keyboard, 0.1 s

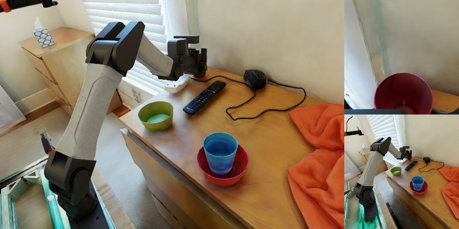R 42 415 824, 47 25 85, 87 0 -49, 66. Camera 453, -10 61 78, 99 17 0

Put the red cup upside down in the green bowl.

> a1 r11 s2 x41
